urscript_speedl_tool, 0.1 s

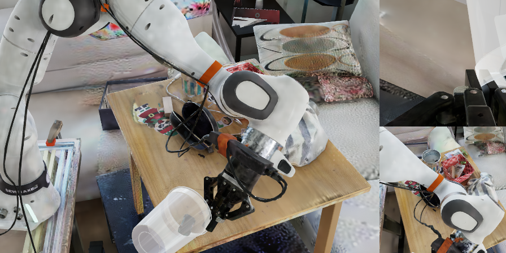R 30 809 601, -55 61 -58, -71 4 71, 7. Camera 867, -1 66 75, 100 1 0

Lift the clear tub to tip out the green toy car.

speedl(in_tool([-0.004, 0.000, -0.005, 0.00, 0.10, 0.03]), a=5)
rq_move(254)
